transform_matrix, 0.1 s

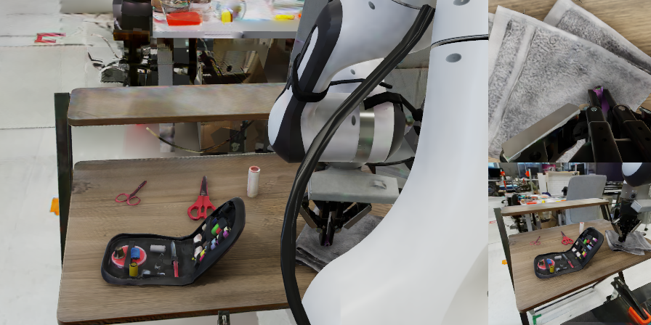R 540 -47 35, 0 0 -100, 8 100 0, 9. Camera -254 204 704, 83 -10 -54, -9 -99 5
matrix: -0.997 0.077 -0.003 0.540 0.077 0.997 0.003 -0.047 0.004 0.003 -1.000 0.035; gripper: 0.009

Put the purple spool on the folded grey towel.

gripper: 0.037
